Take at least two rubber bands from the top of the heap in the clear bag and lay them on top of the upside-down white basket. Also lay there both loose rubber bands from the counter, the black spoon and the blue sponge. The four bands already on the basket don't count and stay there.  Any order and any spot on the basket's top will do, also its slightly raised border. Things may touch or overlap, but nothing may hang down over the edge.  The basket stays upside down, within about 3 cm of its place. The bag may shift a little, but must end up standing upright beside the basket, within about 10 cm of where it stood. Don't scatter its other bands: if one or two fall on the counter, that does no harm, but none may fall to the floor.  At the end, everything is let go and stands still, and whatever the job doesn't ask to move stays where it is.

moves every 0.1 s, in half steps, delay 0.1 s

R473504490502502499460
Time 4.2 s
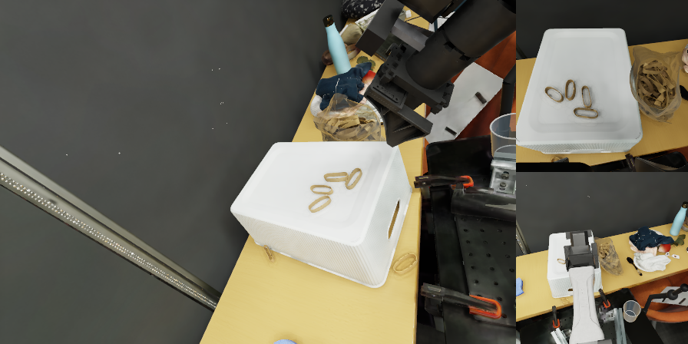C536 R526580339438565544557499582075

R447510480503504501460
R422514473503506501471
R414520476503510501493
R417522484505516503508
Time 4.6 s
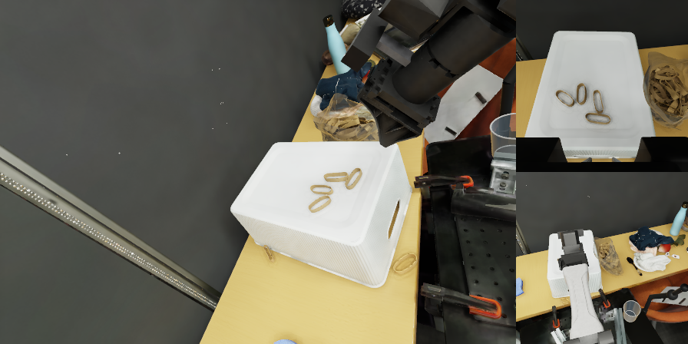C536 R518581334437564544555498583028

R420518487506518504500
R417516486506518506500
R415514486506520506500
R416516482507520508500
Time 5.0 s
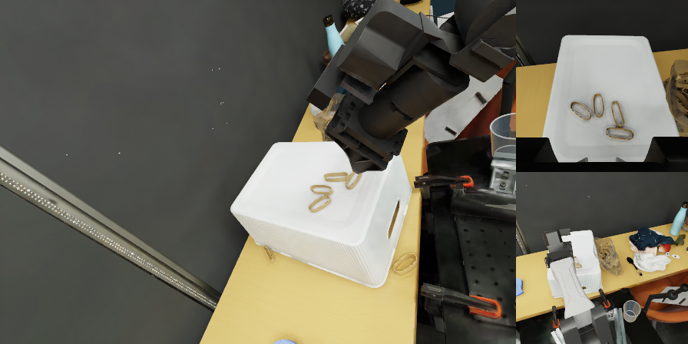C536 R505584330438563547558496581031

R417518479509518508500
R420522476509518508500
R420522476509518508500
R422522473509518508500
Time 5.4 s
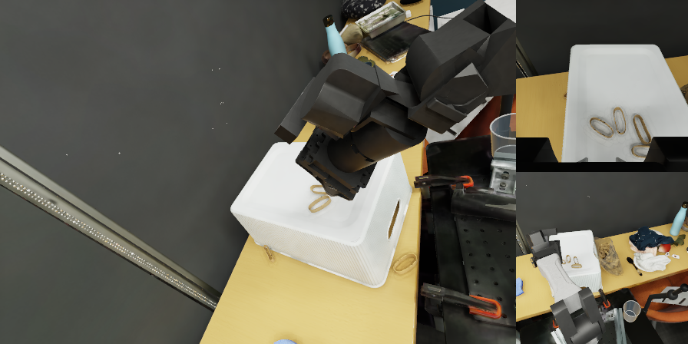C536 R492587325439559553562494578031

R423524471509518508500
R423526471509518508500
R424530468511516507500
R425534470511518507500
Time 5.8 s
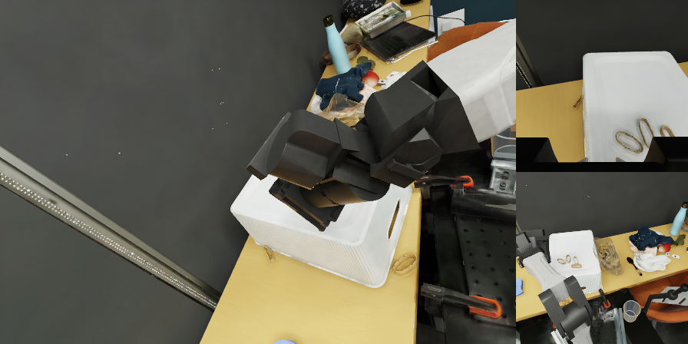C536 R479590319439554558566493575031

R427538472511518509500
R429544475511518509500
R430548479511518509500
R429554488511520509500
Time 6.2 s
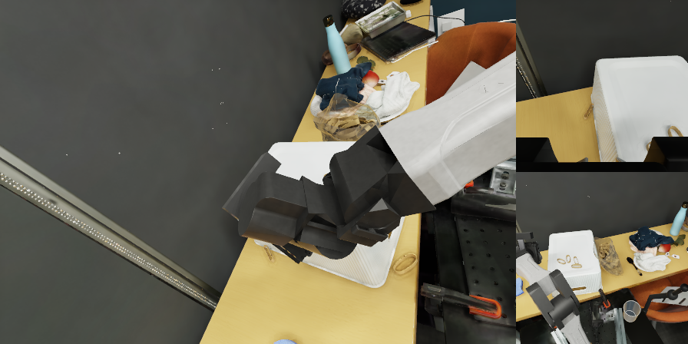C536 R467595313441549564570491571031

R430558492511520509500
R433566501509520509500
R439570508509520509500
R444576516509520509500
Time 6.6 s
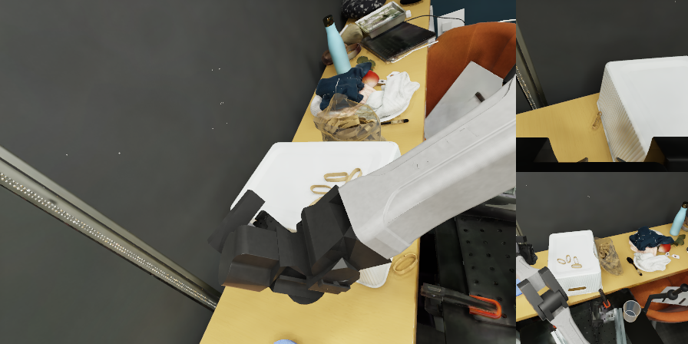C536 R455603312444543571575491565031

R448578522509520508500
R452580527509520508500
R456582534509520508500
R465584539509520508500
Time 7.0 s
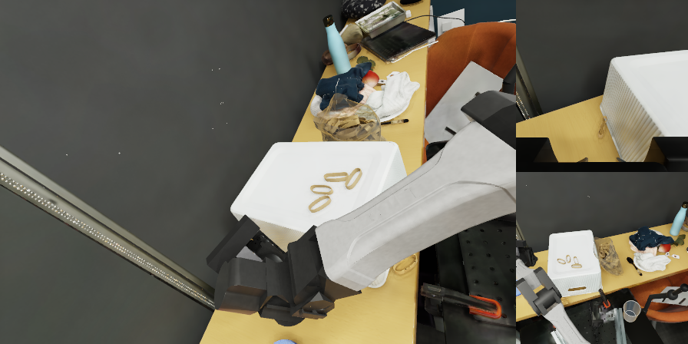C536 R446614314448538576580491559031

R469588546508520506500
R477584552506520506500
R485576549506518504500
R491566541505516503500
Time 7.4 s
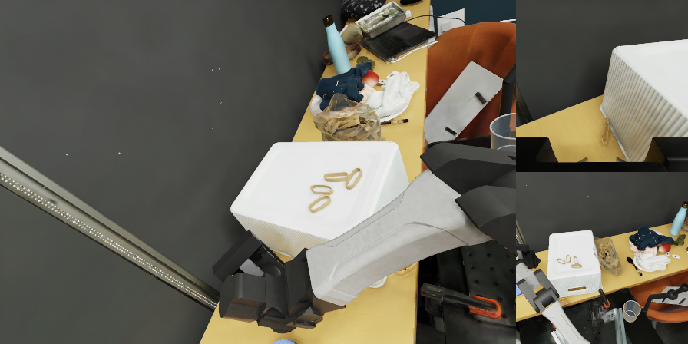C536 R441625319452534581584492553031

R494548527503512503500
R494542521503508503500
R498540520503508501500
R497544522502508499500
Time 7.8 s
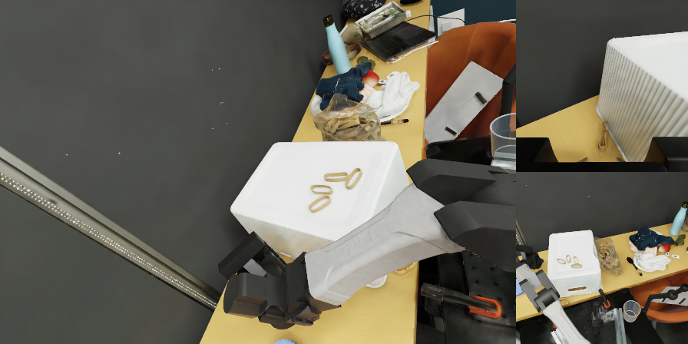C536 R439629323455531584587493549031

R499548523501506497500
R504550524501506496500
R505550522503506495500
R504548520503504495500
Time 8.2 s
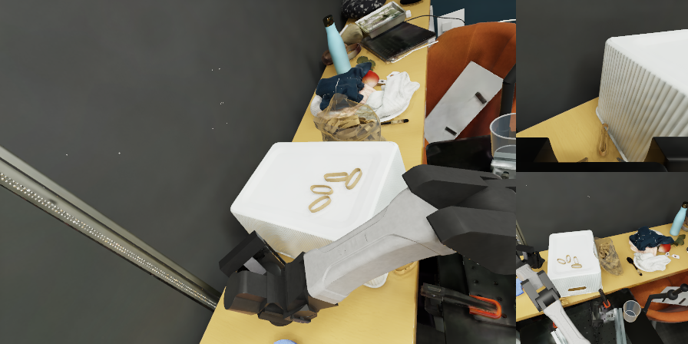C536 R438631326456530584588494548031

R503548516503504495500
R504544513503504495500
R506540511502504493500
R509536509502504493500
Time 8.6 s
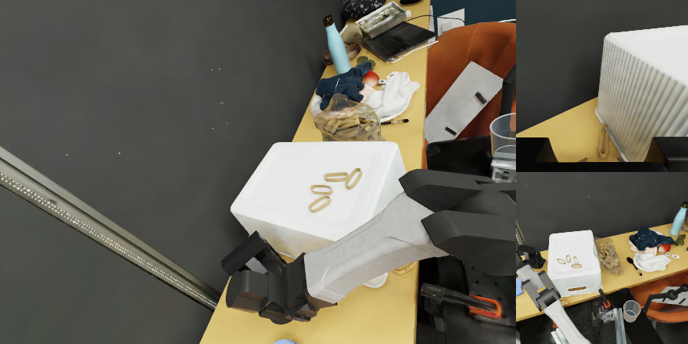C536 R437633327456530585588495547031

R509534509502504493500
R511534509502502493500
R511534509502502493500
R511532507502502493500
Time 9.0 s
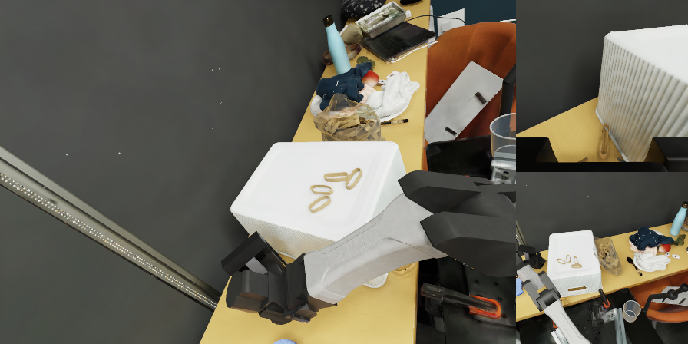C536 R436634327456529585588496547031

R512530504501502491500
R509526501500502494500
R506514500
R504504499
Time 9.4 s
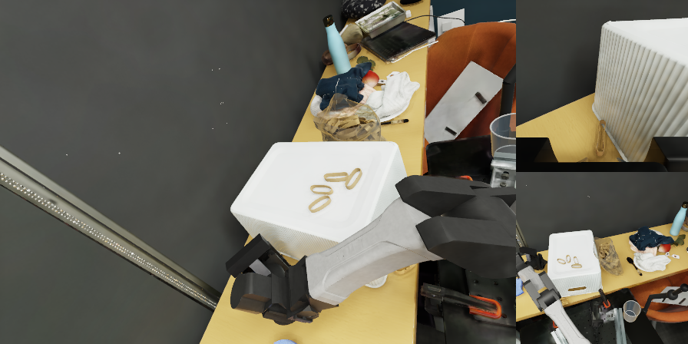C536 R437637328458530586589493546031

hold
hold
hold
hold
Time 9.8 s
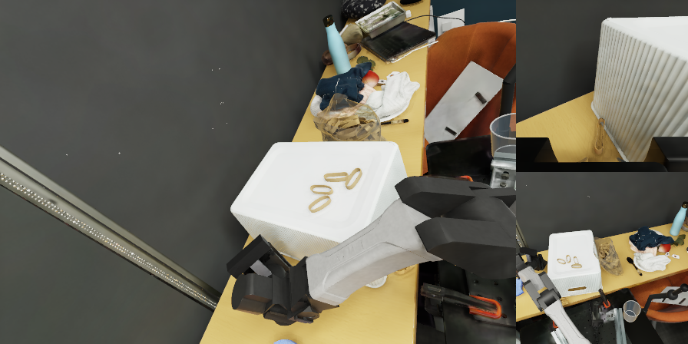C536 R438638328458530586589493546031

R499496498
R499496498
R499494498
R497494499
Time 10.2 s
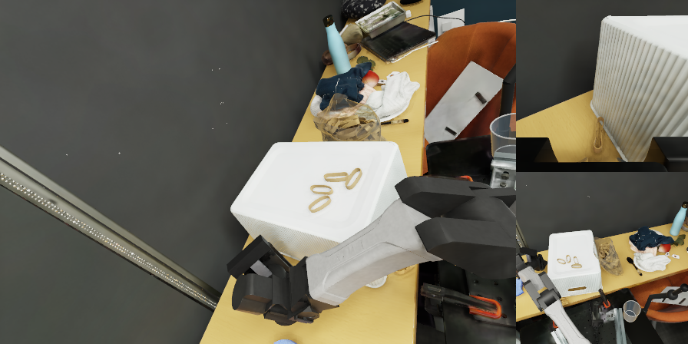C536 R438638328459531586589492546031

R497494499
R497494499
R497494499
R489506512
R481518525503500501500
R481518525
R483532531
R485536530
R483532525
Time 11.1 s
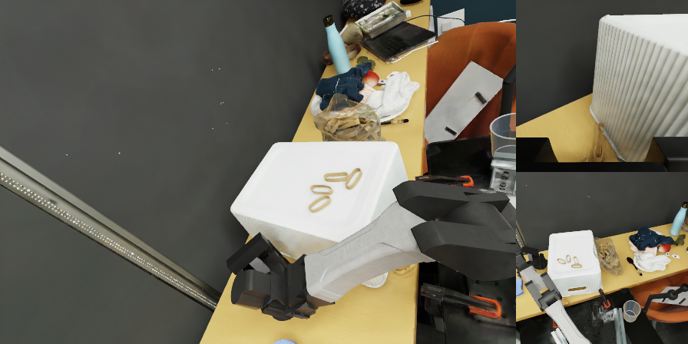C536 R436640332459529587589493544031

R484528520
R486524515501494497500
R485524513501494497500
R487524511501494497500
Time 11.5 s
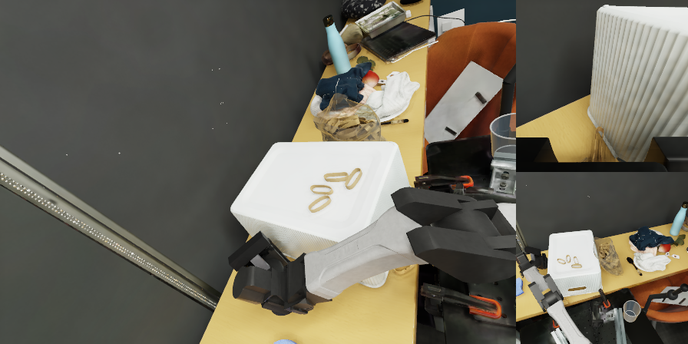C536 R435643335460529587590493543031

R483522512500494500500
R484522514500494500500
R484520514500494500500
R489518510499494498500
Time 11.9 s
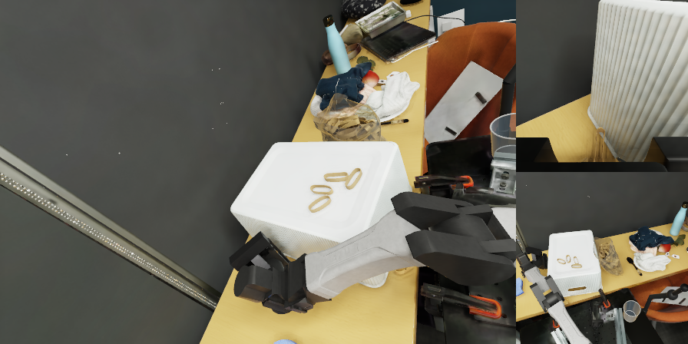C536 R434645337460528587590493543031

R492516507499494496500
R494516502499494496500
R494514500499494496500
R494516500499494496500
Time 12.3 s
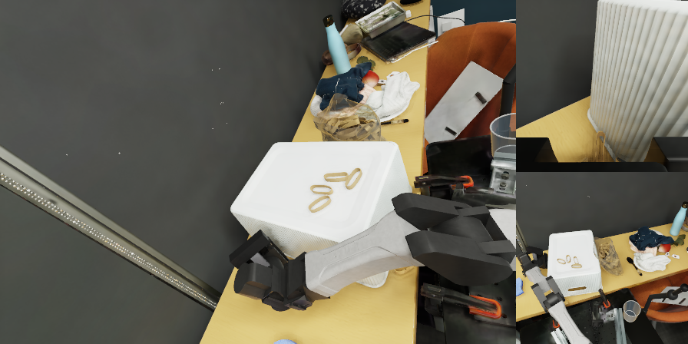C536 R433645338460528587590494544031

R494516500499494496500
R496514501
R501512502
R501508502
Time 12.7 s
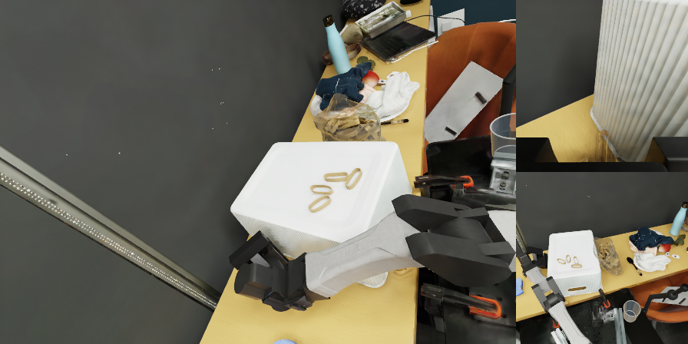C536 R432646338458528586589494545031

R501508502
R501508502
R501508502
R501508502
R501508502
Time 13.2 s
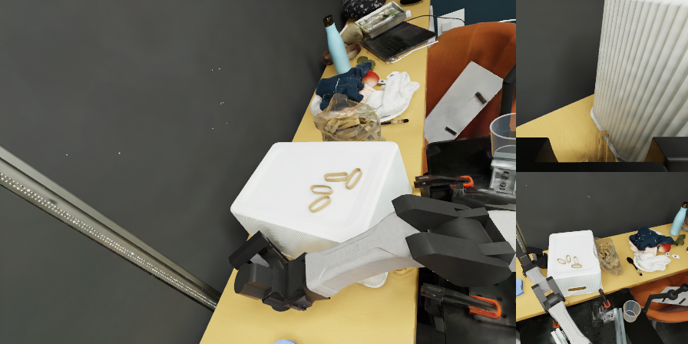C536 R432646338458529586589493546031

R503508501
R504508501
R504508501
R504508501
R504508501501502497469
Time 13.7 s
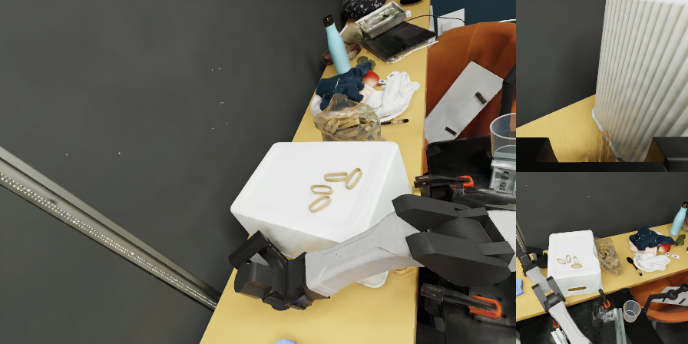C536 R432646338457529586588494546031

R504508501501502497469
R506506500501502497484
R507506502501502496491
R507506502501502496491
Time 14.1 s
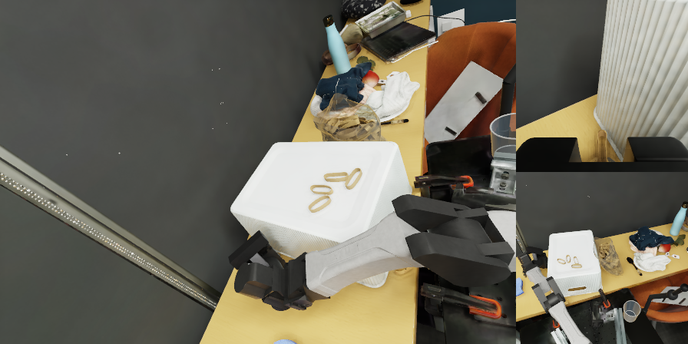C536 R431646338456529585588495547009

R507506502501502496491
R513488489
R517470475
R515448461501498496491
R509424451503496495491
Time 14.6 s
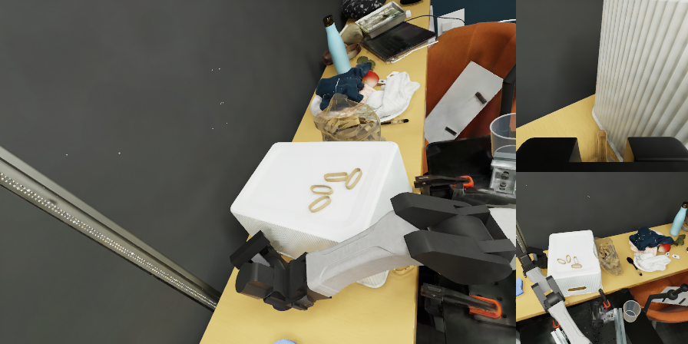C536 R433646338457529586588494546009

R496400444501490497492
R484376438501486504492
R471352438501484508492
R467356452501486516492
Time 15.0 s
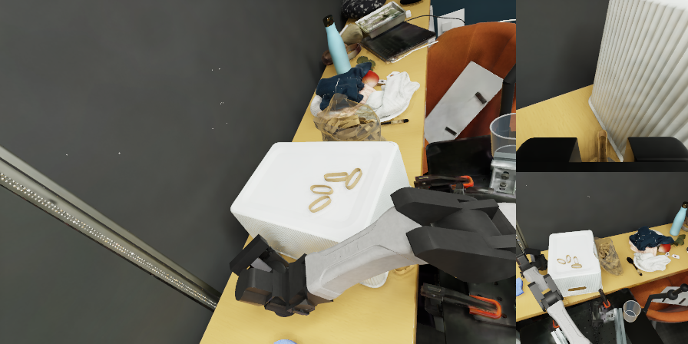C536 R436645333459533585587485548009

R465366465499488522492
R461352467499486523492
R465366470499488523492
R465348465499486523492
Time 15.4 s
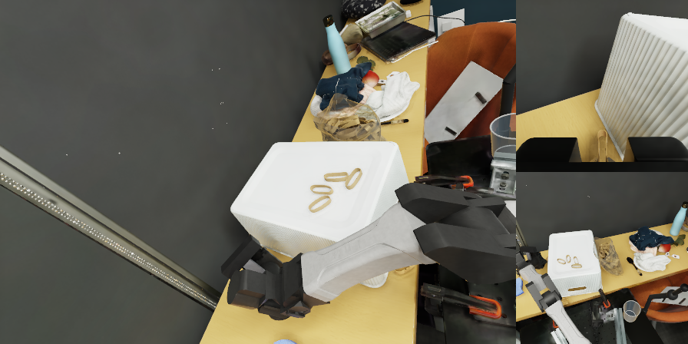C536 R436639330457534584585483551009

R463356466498486526492
R463360466498488526492
R462342462497486528492
R465354463498486526492
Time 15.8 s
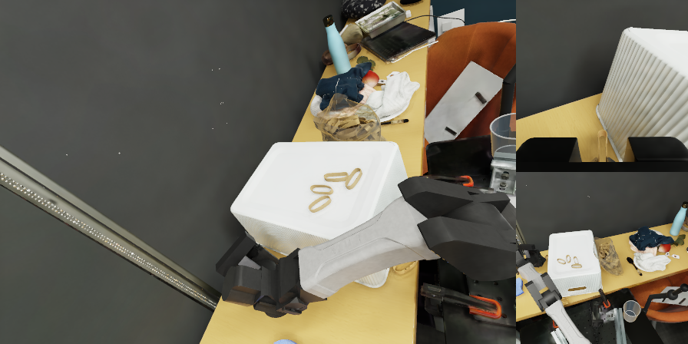C536 R435635330455535583583482552009

R465362465498488526492
R466340469499486528492
R467348471499486528492
R470356472499488528492
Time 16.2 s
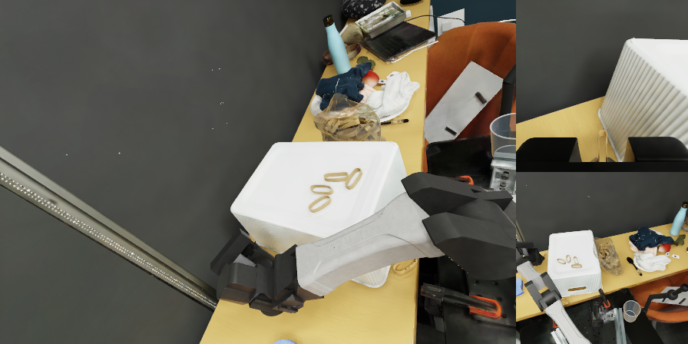C536 R435631329454535581582481555009

R470340474497486530492
R472356473499486528492
R479342482498484526492
R480354484498488526492
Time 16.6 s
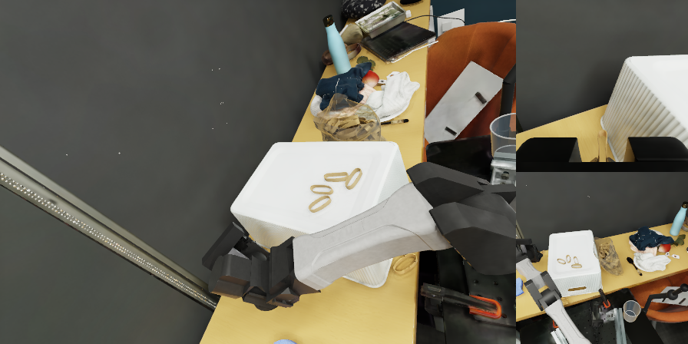C536 R434624328450535580580483557009

R487344492497486524492
R492338503497486524492
R492350503499486523492
R499340515500488525492
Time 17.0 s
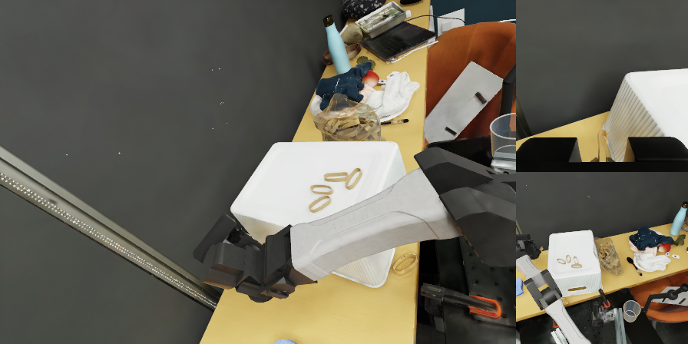C536 R434617328447535577578484561009

R504342524500486525492
R508340529500486525492
R501356516500486525492
R503354522501486527492
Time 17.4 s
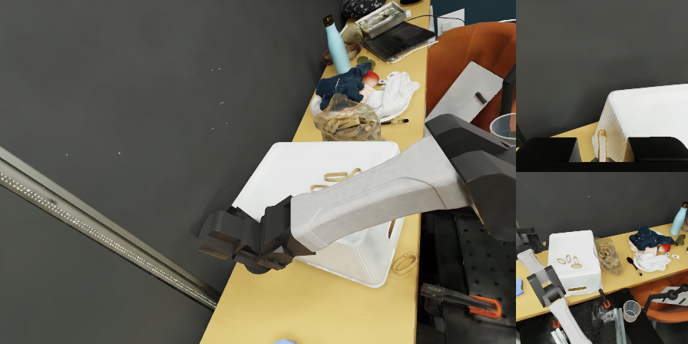C536 R437608334445536575576484563009

R508356523501484527492
R517360532501484527492
R521356544501484529492
R508362531504486530492
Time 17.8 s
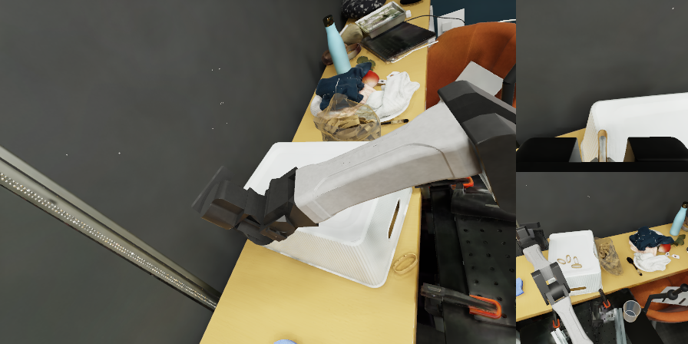C536 R441603341443538573574485566009

R509368533504484530492
R509380533504482530492
R517396539503480528492
R518400547503480528492
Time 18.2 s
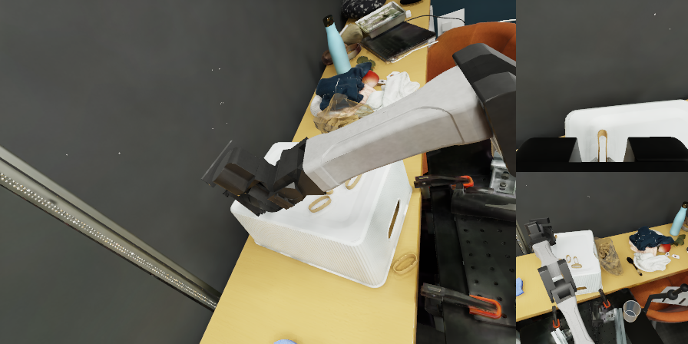C536 R447600350441539570572486568009

R519402557506482530492
R516402556508482531492
R515404550509482533492
R511406545509480533492
